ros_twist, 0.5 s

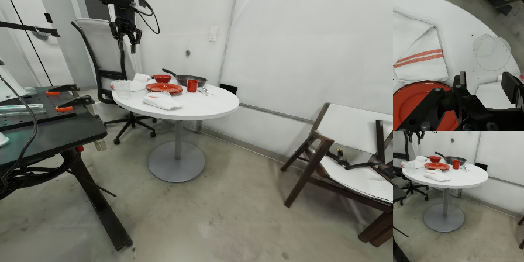R 430 -8 238, -6 9 -99, -57 81 11, 49. Camera 96 -710 257, 69 50 -52, 63 -77 11

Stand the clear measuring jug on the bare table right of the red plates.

twist: {linear: {x: -0.009, y: 0.022, z: -0.101}, angular: {x: -0.02, y: 0.03, z: 0.14}}
gripper: {position: 0.049}
